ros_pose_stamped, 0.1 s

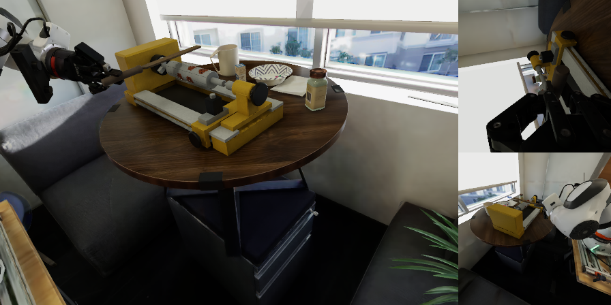R 464 51 166, 46 -86 -24, 0 27 -96, 20. Camera 218 -588 370, 54 59 -60, 67 -73 -11
pose: {position: {x: 0.4643, y: 0.0513, z: 0.1662}, orientation: {x: -0.141, y: 0.775, z: -0.587, w: 0.190}}
gripper: {position: 0.0197}

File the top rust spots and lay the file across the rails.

pose: {position: {x: 0.4055, y: 0.0494, z: 0.1614}, orientation: {x: -0.140, y: 0.773, z: -0.589, w: 0.191}}
gripper: {position: 0.0001}
